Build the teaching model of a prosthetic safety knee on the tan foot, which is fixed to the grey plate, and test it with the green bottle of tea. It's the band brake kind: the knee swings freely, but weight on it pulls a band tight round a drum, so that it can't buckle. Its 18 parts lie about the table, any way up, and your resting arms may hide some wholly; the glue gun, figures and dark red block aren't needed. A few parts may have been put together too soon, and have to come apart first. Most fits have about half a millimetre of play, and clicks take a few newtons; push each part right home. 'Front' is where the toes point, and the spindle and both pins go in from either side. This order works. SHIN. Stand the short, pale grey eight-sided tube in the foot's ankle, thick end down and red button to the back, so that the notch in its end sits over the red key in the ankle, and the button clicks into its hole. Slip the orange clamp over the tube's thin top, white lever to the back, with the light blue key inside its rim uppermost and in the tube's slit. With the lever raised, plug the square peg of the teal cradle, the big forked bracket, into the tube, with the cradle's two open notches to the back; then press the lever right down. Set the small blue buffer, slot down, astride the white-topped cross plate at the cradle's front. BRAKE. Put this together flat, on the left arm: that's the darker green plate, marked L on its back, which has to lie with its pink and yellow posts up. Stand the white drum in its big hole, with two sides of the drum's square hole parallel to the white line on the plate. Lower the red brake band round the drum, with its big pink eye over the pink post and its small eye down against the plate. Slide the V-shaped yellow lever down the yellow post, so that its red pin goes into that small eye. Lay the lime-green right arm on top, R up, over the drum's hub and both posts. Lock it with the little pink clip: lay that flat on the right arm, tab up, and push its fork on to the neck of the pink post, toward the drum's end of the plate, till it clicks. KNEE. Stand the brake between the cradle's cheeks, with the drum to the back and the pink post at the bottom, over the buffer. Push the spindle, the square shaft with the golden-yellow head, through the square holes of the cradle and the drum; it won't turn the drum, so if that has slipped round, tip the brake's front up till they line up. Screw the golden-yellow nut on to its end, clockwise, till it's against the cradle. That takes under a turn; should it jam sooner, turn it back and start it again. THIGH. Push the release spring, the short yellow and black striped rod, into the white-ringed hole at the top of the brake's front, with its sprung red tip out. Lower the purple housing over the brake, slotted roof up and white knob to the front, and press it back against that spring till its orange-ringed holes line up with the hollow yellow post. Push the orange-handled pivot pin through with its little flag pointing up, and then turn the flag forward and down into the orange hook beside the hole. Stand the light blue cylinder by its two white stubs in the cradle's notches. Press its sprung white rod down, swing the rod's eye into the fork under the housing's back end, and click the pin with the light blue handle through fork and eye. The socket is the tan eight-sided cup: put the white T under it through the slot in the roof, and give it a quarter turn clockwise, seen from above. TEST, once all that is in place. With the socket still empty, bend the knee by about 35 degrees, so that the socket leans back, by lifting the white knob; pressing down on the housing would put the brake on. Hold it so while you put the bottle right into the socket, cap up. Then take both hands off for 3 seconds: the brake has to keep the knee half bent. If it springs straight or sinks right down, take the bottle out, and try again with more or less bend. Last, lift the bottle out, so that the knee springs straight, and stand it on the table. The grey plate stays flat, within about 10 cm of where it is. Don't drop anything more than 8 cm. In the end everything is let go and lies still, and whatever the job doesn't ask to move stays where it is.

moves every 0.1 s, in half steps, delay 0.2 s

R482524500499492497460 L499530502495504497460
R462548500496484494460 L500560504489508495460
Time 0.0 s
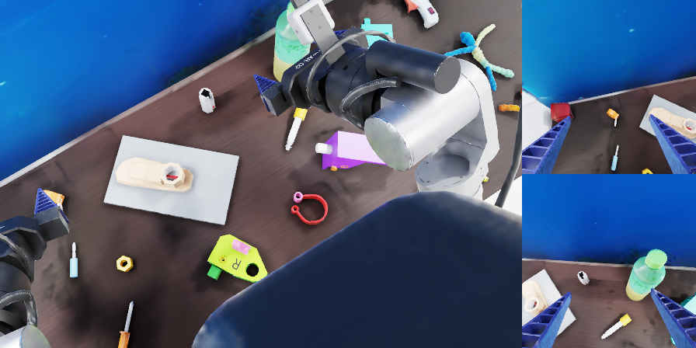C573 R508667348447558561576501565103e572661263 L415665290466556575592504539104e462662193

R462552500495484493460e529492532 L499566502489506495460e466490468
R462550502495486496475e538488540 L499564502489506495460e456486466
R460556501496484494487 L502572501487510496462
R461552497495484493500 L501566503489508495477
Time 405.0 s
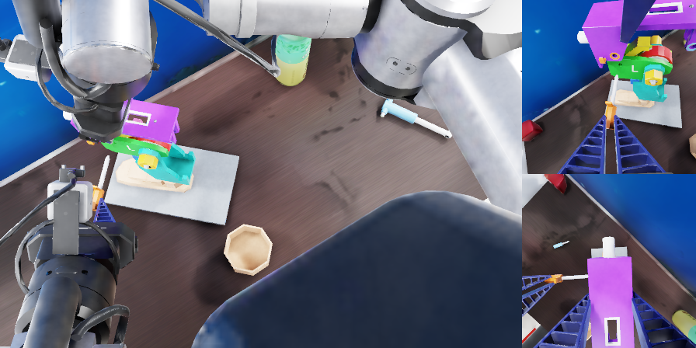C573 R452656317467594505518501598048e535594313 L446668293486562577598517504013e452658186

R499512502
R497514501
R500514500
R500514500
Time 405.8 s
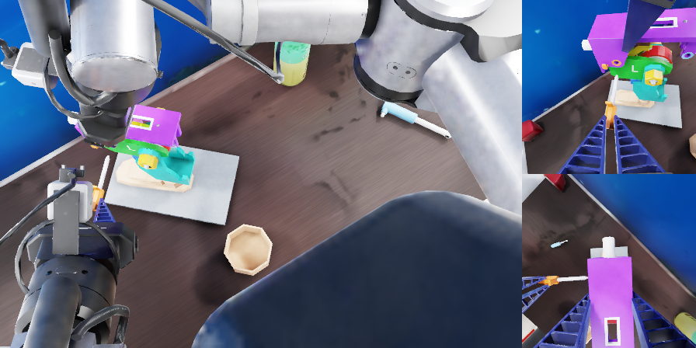C573 R452660317467594505518501598048e535596314 L446668293486562577598517504013e452658186

R498512499
R498510499
R500510500
R499508502
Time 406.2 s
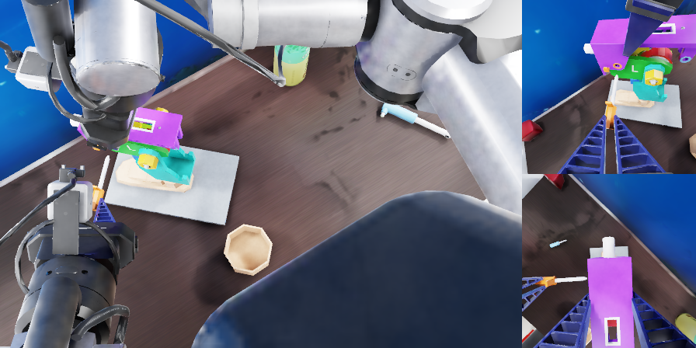C573 R452661317467594505518501598048e536597314 L446668293486562577598517504013e452658186

R499506502
hold
hold
hold
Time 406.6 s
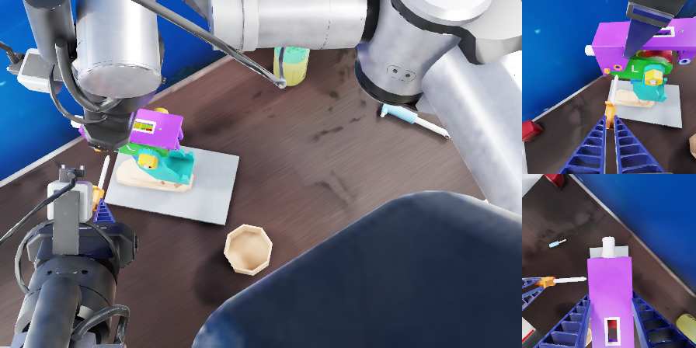C573 R452662317467594505518501598048e536597314 L446668293486562577598517504013e452658186

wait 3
R503500499 L502500505499502502490
R504500497 L505500509496506503490
R505500498 L506500512496506503490
R504498500 L501500507
R507498499
R508498497
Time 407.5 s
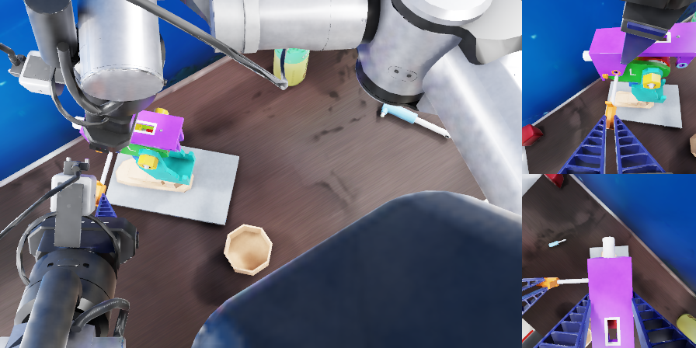C573 R452663316467594506518500598048e536598314 L446668294487562577598518502013e450658188

R505500498
hold
hold
hold
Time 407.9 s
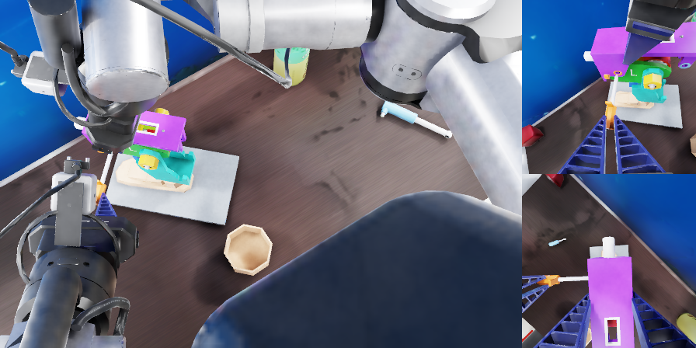C573 R453662316467594506518500598048e537598314 L446668294487562577598518501013e450658189

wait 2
R504498500
R507498499
R507500499
R504502500
R504502500
R504502500
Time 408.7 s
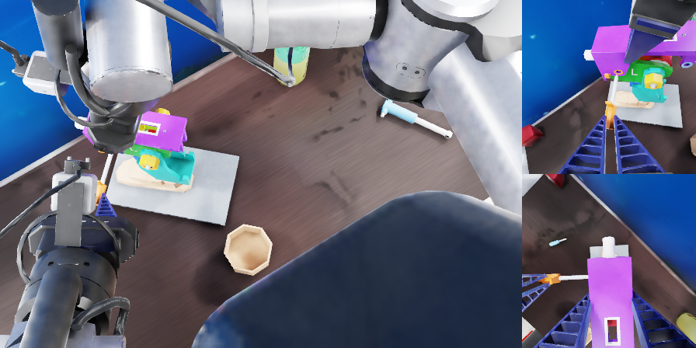C573 R453662316466594506518500598048e538598315 L446668294487562577598518501013e450658189

R504502500
R504502500
R504502500
hold
L503498499499502502490
L504496500500502504490
L503496504
L501498507
L500496509
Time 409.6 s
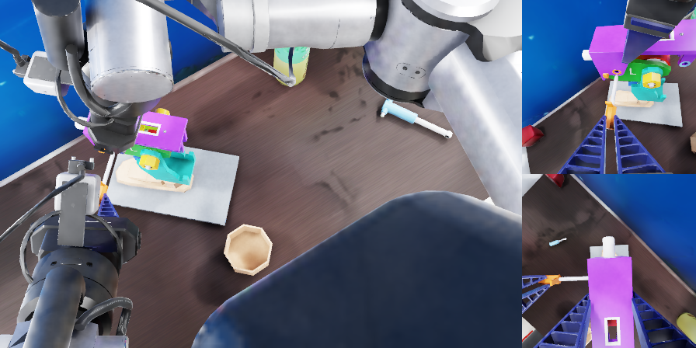C573 R453662316466594506518500598048e538598315 L447668294487563577598520500013e450658189

L502496510
L500498509
L500500509
L500498509
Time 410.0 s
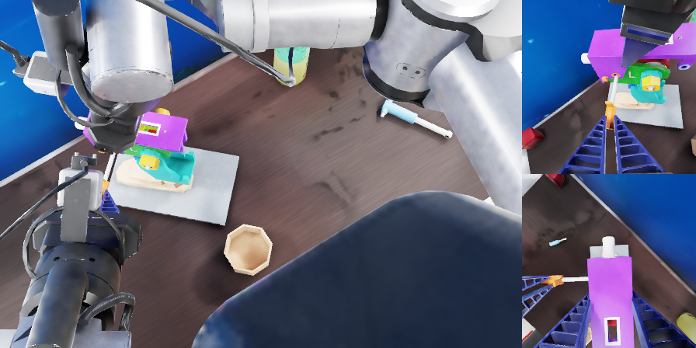C573 R453662316466594506518500598048e538598315 L447668296487562577598520500013e450658190

L500498509
L501498507
L501498507
L501500512
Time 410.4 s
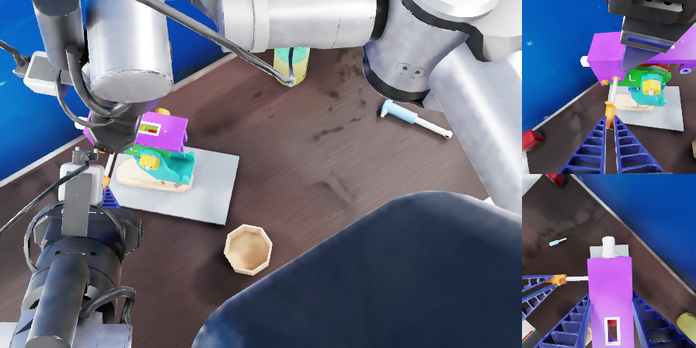C573 R453662316466594506518500598048e538598315 L447668297487562577598520500013e450658192

L502500514e489496513
L503498512e488494512
L501498512
L500498513
